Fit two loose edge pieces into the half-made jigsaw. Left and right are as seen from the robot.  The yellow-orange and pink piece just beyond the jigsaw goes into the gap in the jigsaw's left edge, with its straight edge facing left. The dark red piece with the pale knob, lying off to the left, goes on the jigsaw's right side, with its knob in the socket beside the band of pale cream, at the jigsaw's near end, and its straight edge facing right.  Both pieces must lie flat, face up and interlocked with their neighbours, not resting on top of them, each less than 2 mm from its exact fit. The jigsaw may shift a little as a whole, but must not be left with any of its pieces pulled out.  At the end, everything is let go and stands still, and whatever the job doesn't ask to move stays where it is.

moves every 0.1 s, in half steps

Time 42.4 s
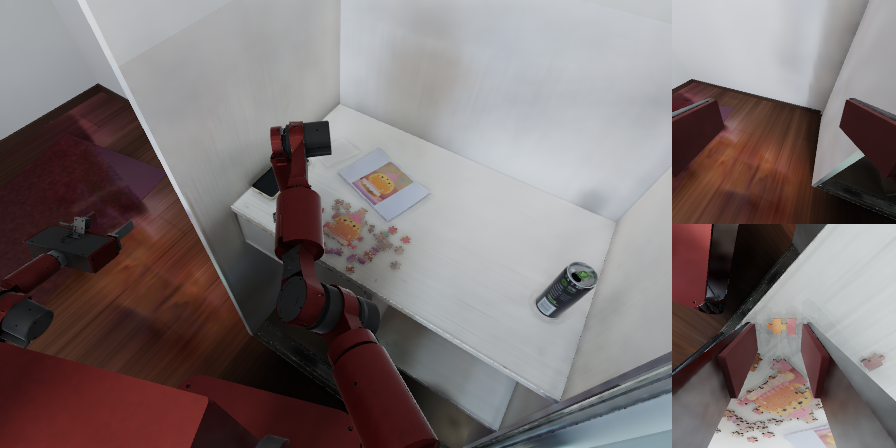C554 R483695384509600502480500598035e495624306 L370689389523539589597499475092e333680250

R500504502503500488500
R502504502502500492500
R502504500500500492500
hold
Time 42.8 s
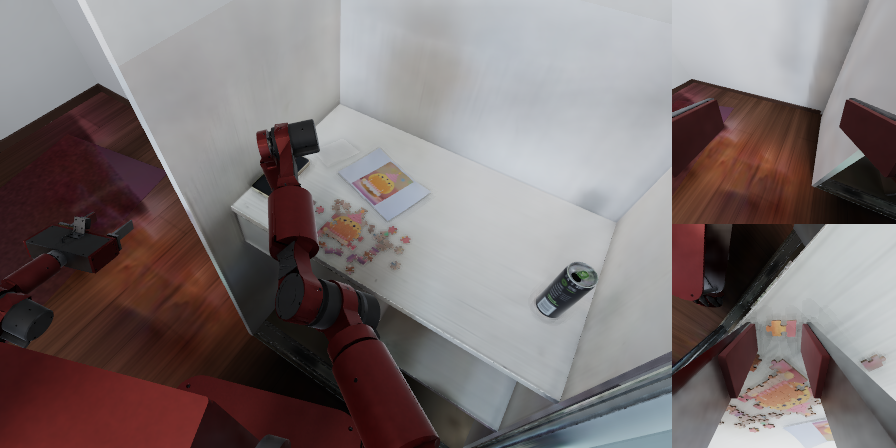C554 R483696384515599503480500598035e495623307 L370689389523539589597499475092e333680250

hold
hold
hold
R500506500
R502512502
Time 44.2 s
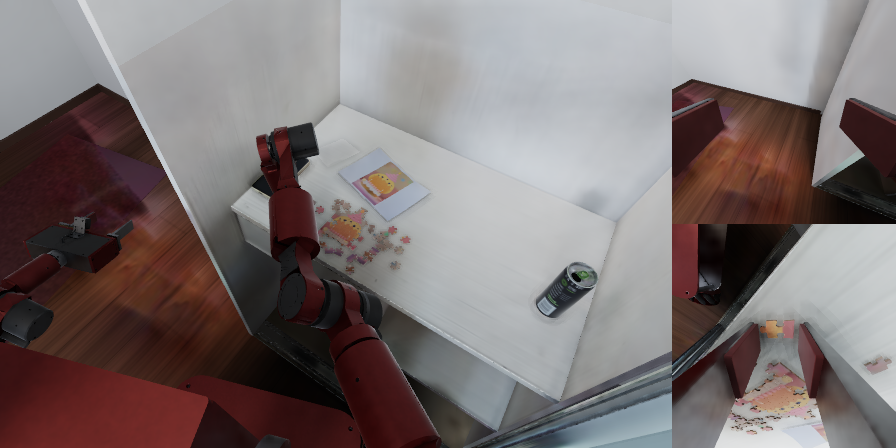C554 R484698385516599504480499598030e496623307 L370689389523539589597499475092e333680250

R500500500500500500487
R500500500500500500487
R500500500500500500487
R500500500500500500493
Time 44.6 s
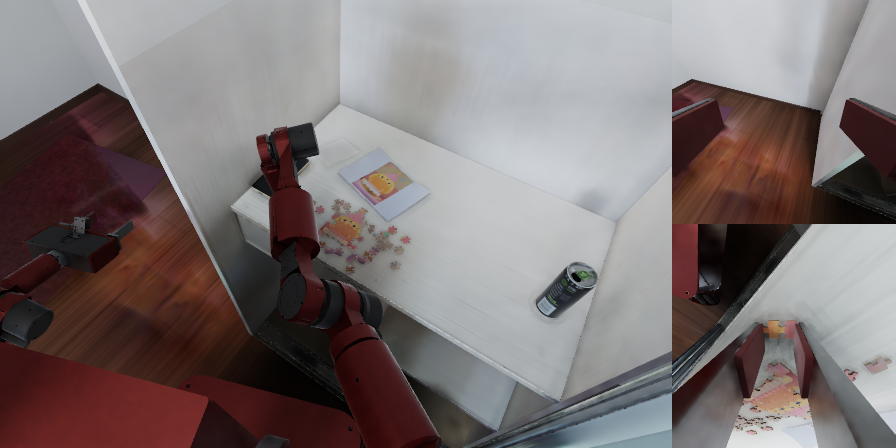C554 R484698385516599504480499598023e496623307 L370689389523539589597499475092e333680250

R500500500500500500493
R500488500500500500493
R500476500
R498472500
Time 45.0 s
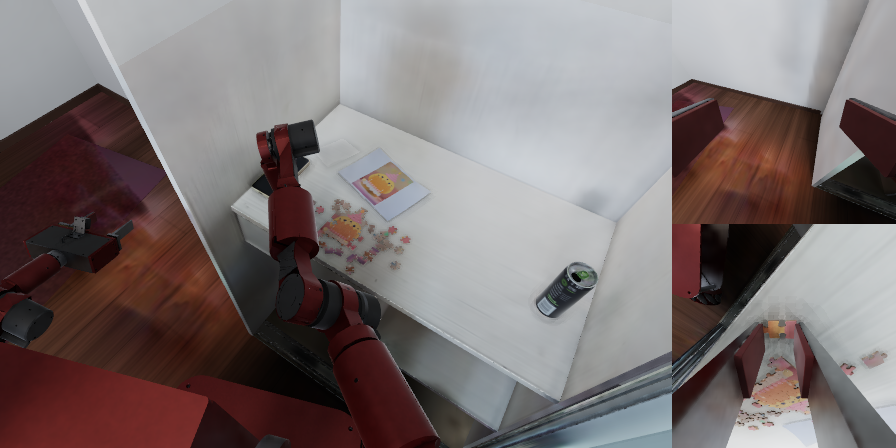C554 R484695385516599504480499598023e495623307 L370689389523539589597499475092e333680250

R498482500
R500494500
hold
hold
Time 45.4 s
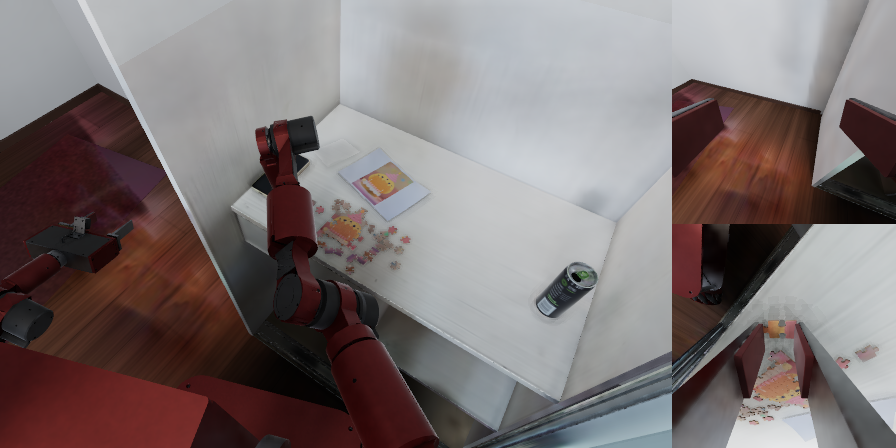C554 R484694385516599504480499598023e495623306 L370689389523539589597499475092e333680250

hold
R502500502500496500490e502502500
R510500507500490502490e508504502
R519500513500482502490e516508505
R531504518498474502490e526512508
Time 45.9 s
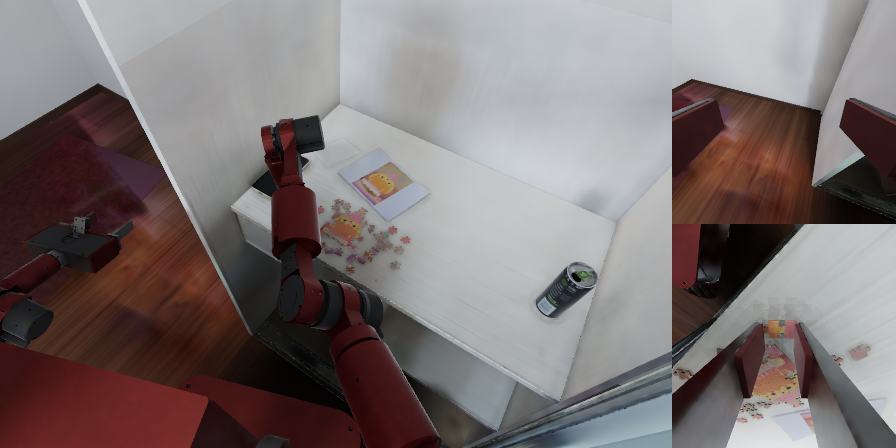C554 R487694387514599505469499595023e497624307 L370689389523539589597499475092e333680250

R537504522498466502490e531516510
R541502525500462500490e534520508
R543502525500460500490e534524506
R543504523500458500490e536524506
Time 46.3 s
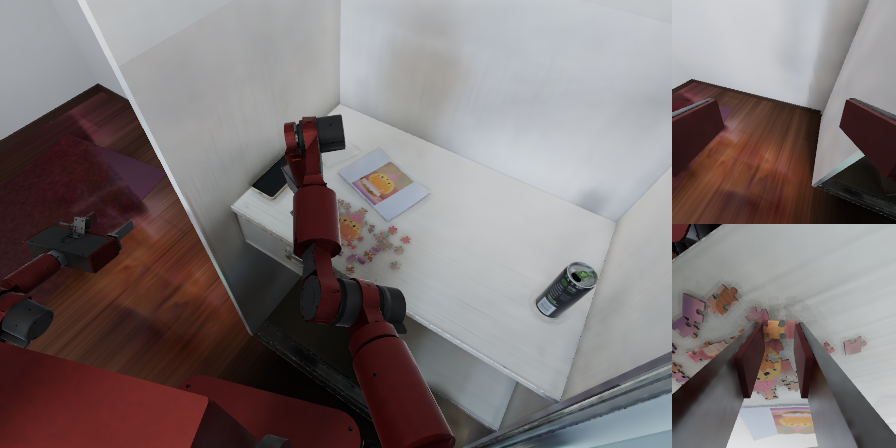C554 R494694392512599509443500582023e503627309 L370689389523539589597499475092e333680250

R541504521502458500490e536524504
R535504516502462500490e534522502
R527504514500468498490e530514504
R521504509500476498490e524508505
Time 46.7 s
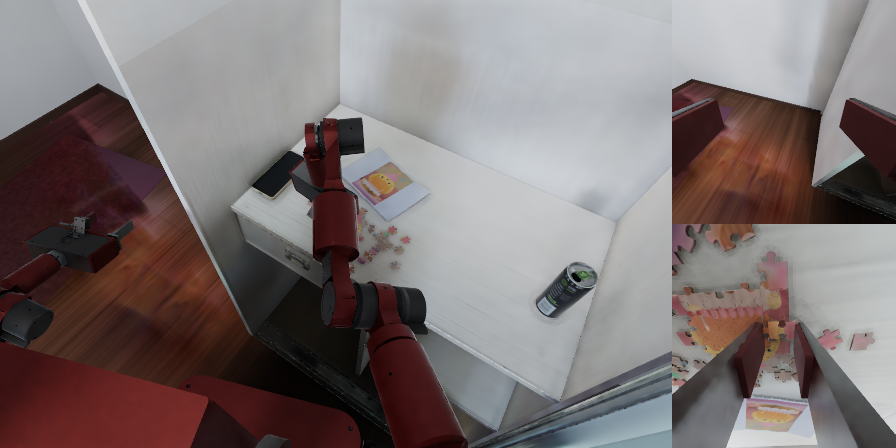C554 R501695395510599512423500564023e509631309 L370689389523539589597499475092e333680250

R514502505500484500490e514506501
R506502502e506502500
hold
hold
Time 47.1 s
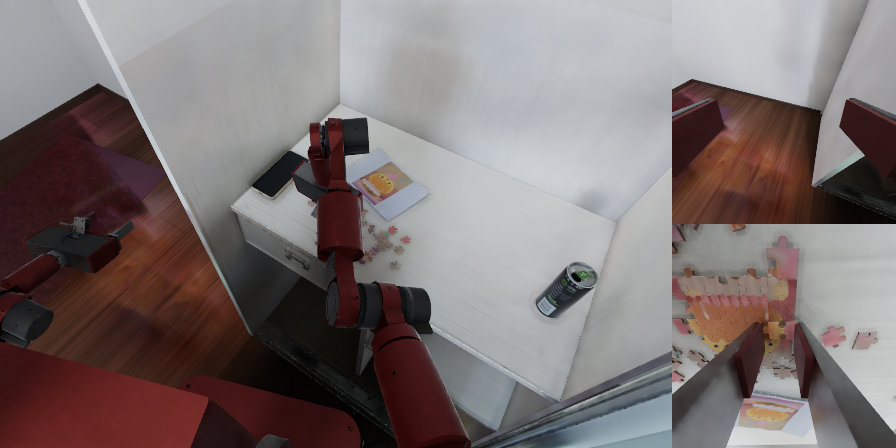C554 R502695395509599512420500560023e511632310 L370689389523539589597499475092e333680250

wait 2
R502500502
R504500504500502500490
R504502502
R502502502
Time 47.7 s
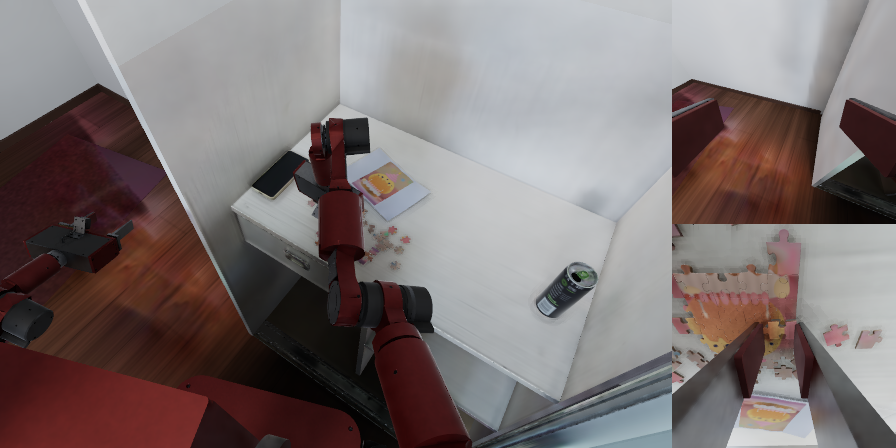C554 R502695396510599512420500561023e511632310 L370689389523539589597499475092e333680250

R502504504
R502504504
R502502502
R502504502
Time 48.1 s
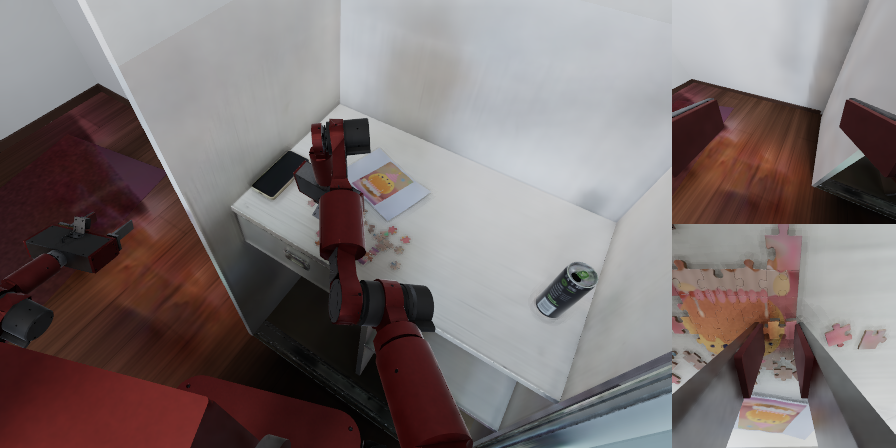C554 R503696396510599512420500561023e512631310 L370689389523539589597499475092e333680250

R502504504
R502504504
R502502502
hold
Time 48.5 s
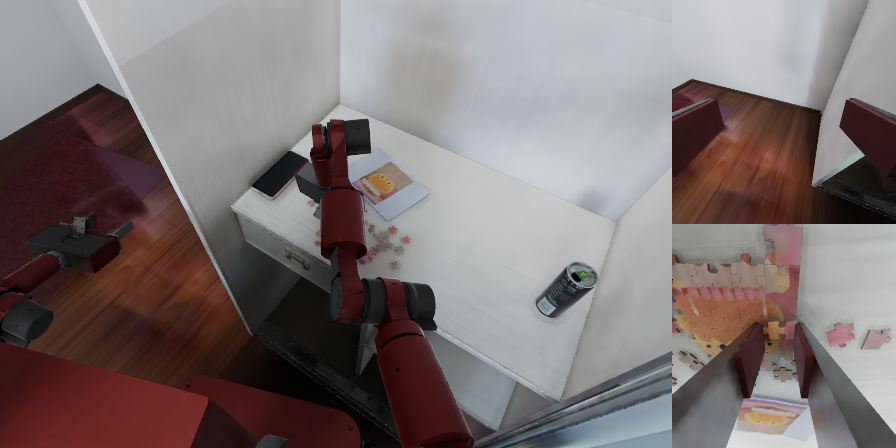C554 R503697397510599512420500561023e512631311 L370689389523539589597499475092e333680250

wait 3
R498492496
R495486490
R496494494
R498504500
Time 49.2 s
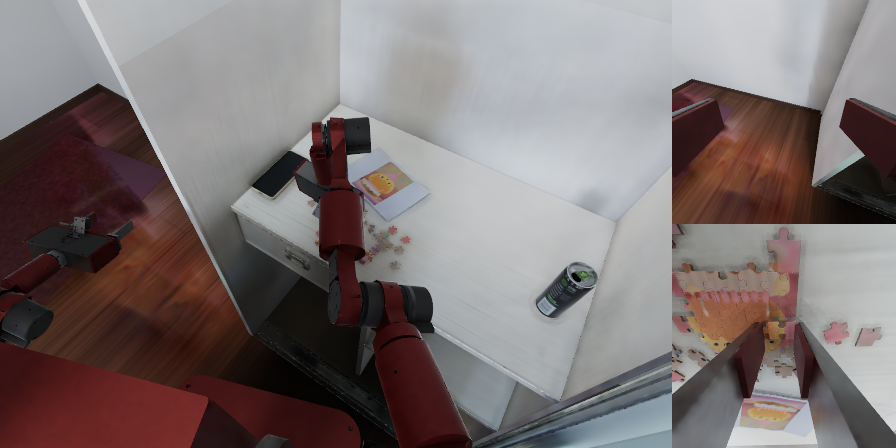C554 R502695396509599512421500561023e512632310 L370689389523539589597499475092e333680250

R502504504
R502504504
hold
R500502502
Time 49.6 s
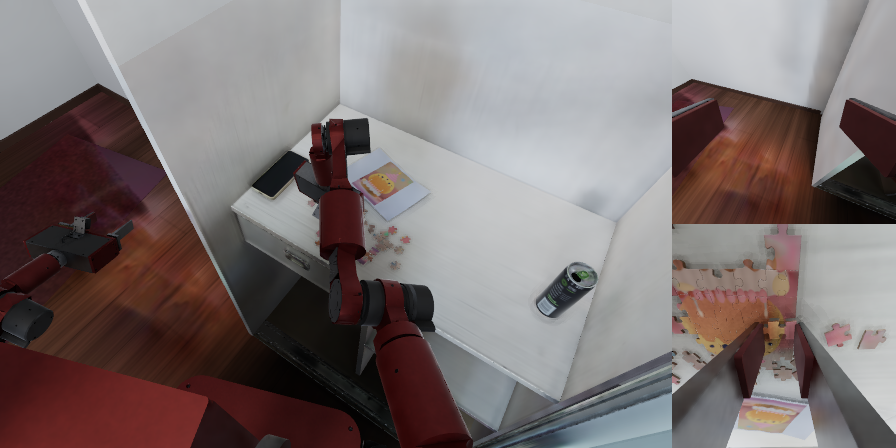C554 R503696396510599512420500561023e512631310 L370689389523539589597499475092e333680250

R502504502
R502504502
R502506502
R500504502
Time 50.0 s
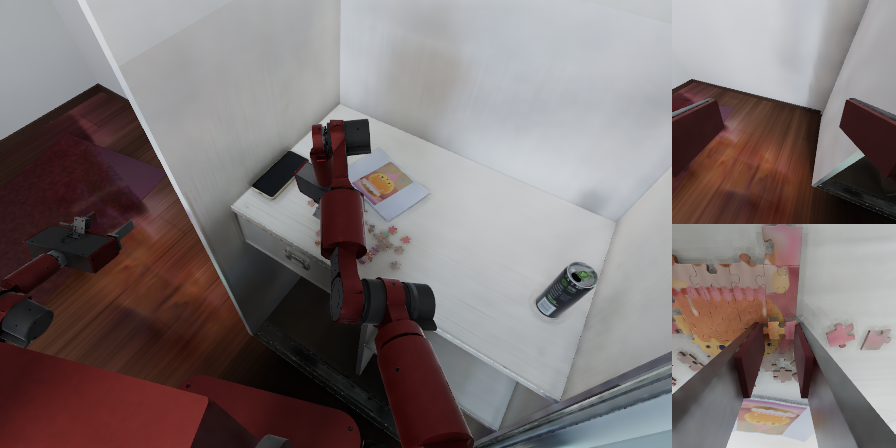C554 R503697397510599512420500561023e512631311 L370689389523539589597499475092e333680250

hold
hold
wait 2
R498492494
R497484488
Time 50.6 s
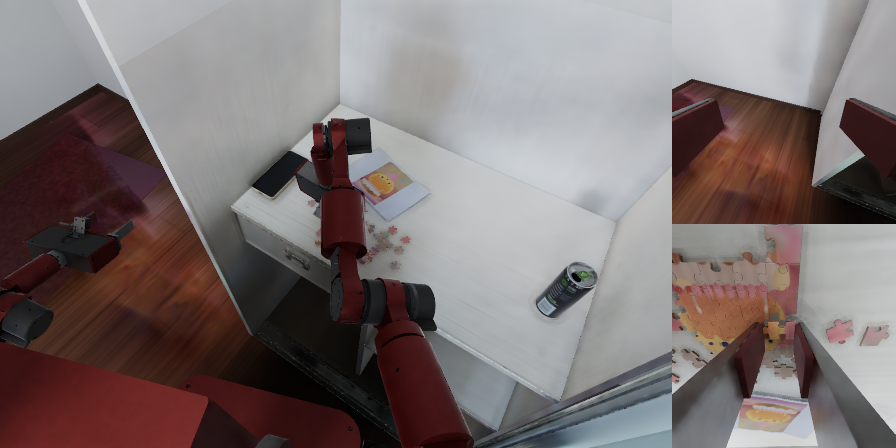C554 R503696396509599512421500561023e512631311 L370689389523539589597499475092e333680250

R496492494
R498502500
R500504502
R502504502
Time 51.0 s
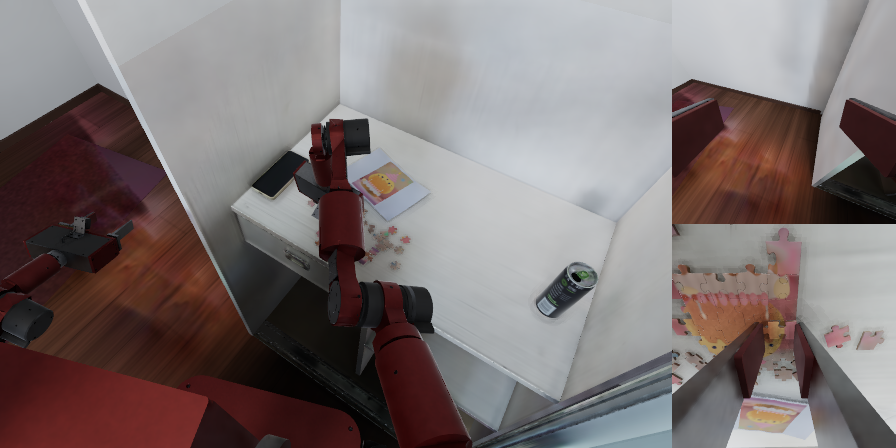C554 R502696396509599512420500561023e512632310 L370689389523539589597499475092e333680250

R502504502
R502504502
R502504504
R502504504
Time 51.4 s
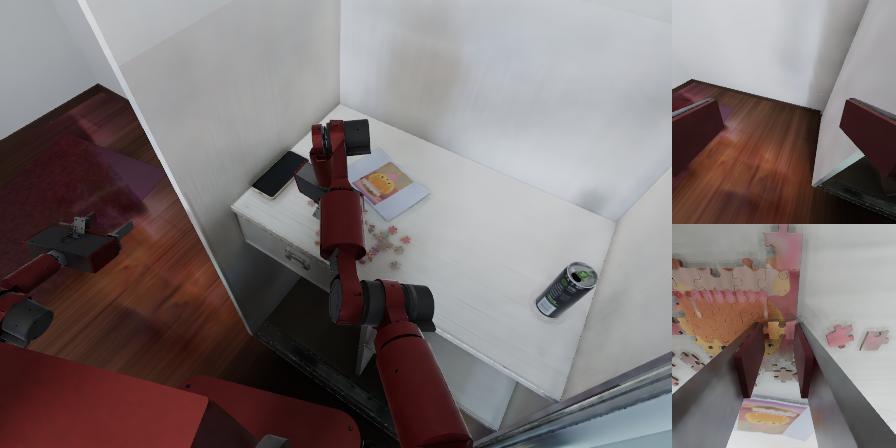C554 R503697396510599512420500561023e512631310 L370689389523539589597499475092e333680250

R502504504
hold
hold
hold
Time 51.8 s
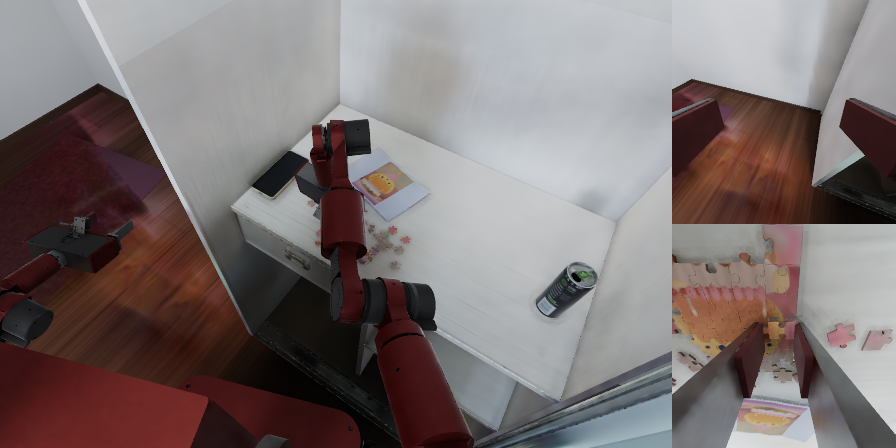C554 R503697397510599512420500561023e512631311 L370689389523539589597499475092e333680250

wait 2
R496492494
R495484488
R496490494
R500502500
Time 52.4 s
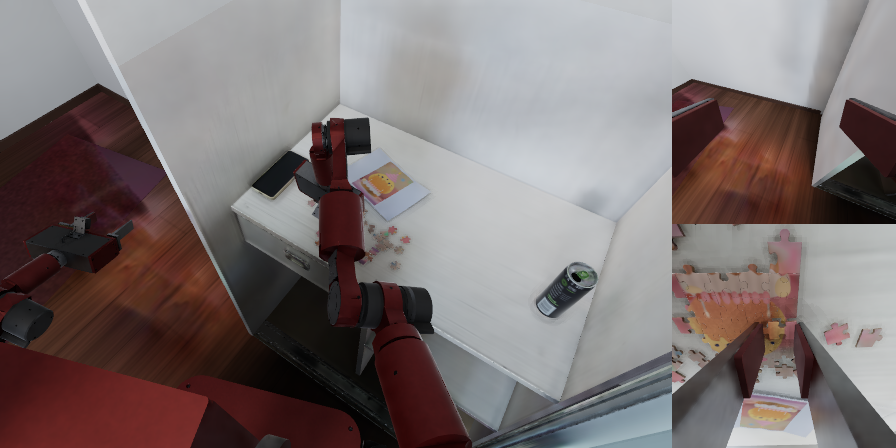C554 R502695396509599512421500561023e511632310 L370689389523539589597499475092e333680250

R502504502
R500504502
R500504502
R502504502
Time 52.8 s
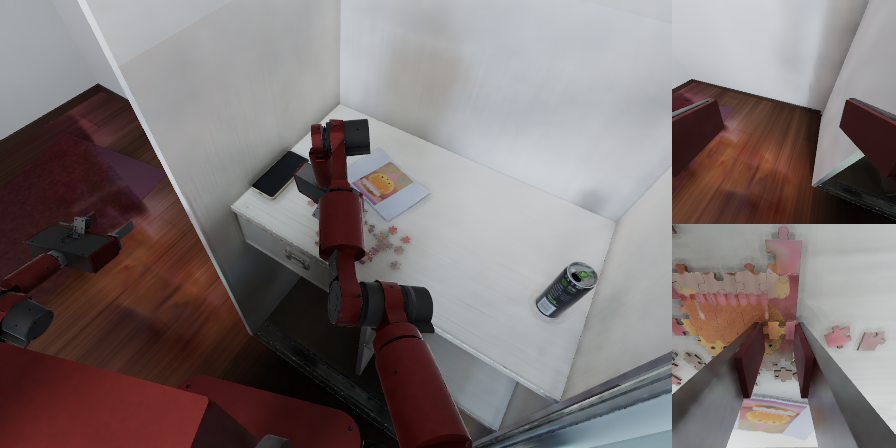C554 R502696396510599512420500561023e512632310 L370689389523539589597499475092e333680250

R502504504
R502504504
R502504504
hold
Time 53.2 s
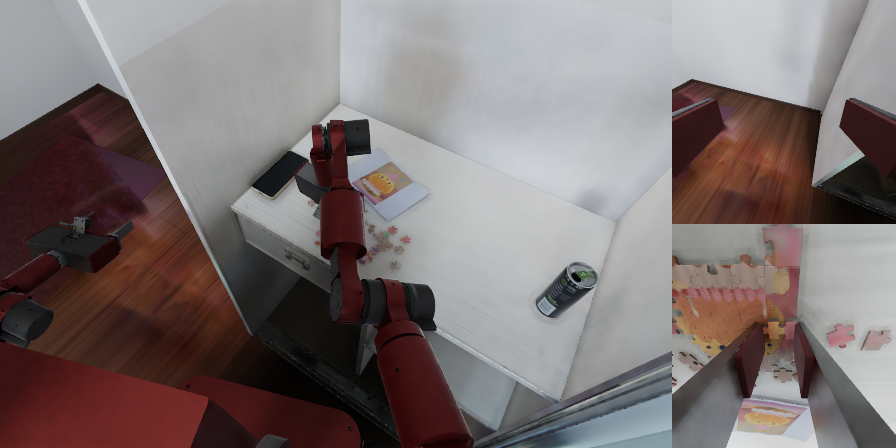C554 R503697397510599512420500561023e512631311 L370689389523539589597499475092e333680250

hold
hold
hold
hold
R500500500500500500514
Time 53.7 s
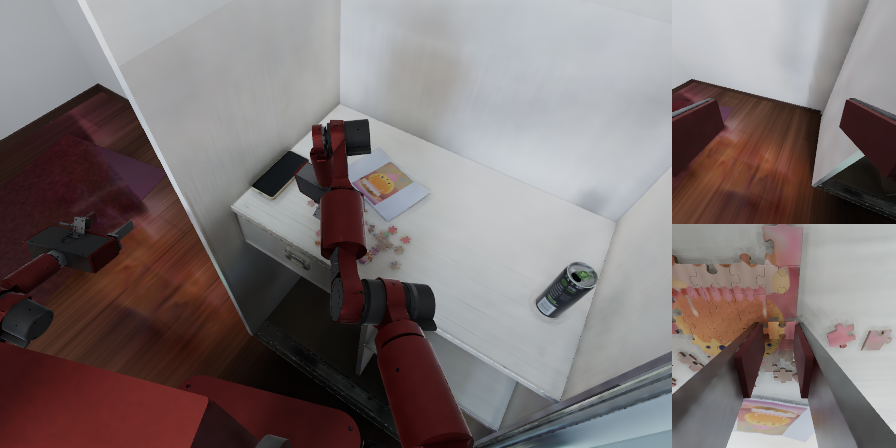C554 R503697397510599512420500561027e512631311 L370689389523539589597499475092e333680250

R500500500500500500510
hold
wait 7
R500494500
R500488500
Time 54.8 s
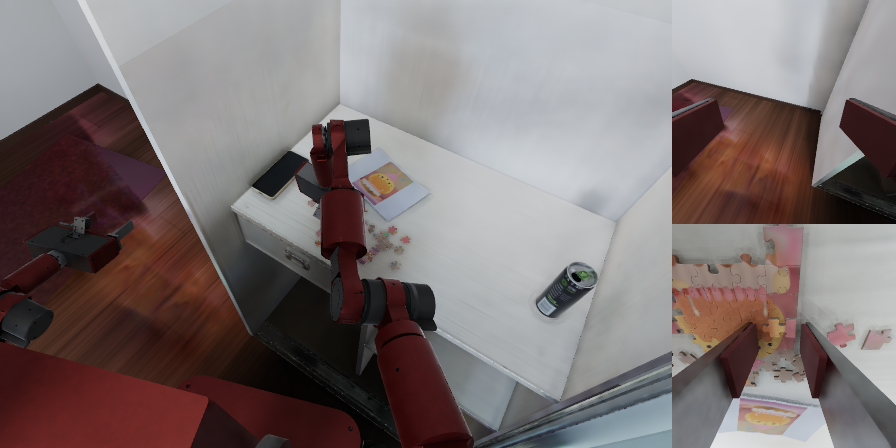C554 R503697397510599512421500561033e512631311 L370689389523539589597499475092e333680250

R502492502500500500493
R502498504500500500493
R504502504500500500487
R504502504500500500487
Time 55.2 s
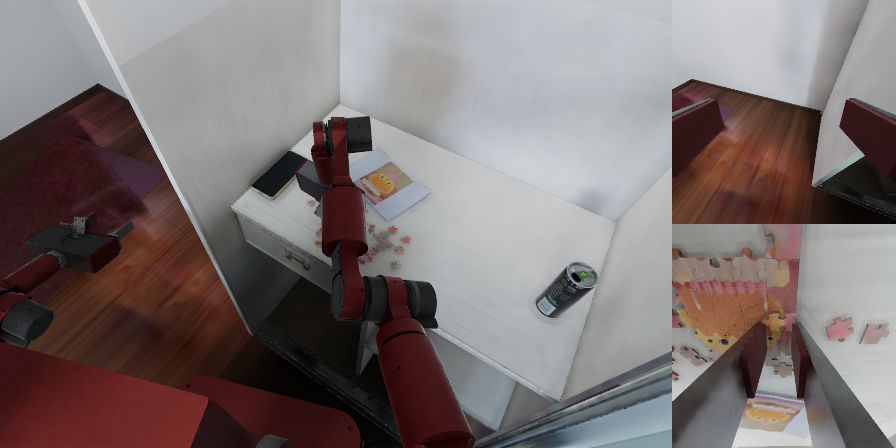C554 R503696397510599512421500561018e513630311 L370689389523539589597499475092e333680250

R504502504500500500489
R502500504500500500490
R500500502500500500493
R500500500500500500495
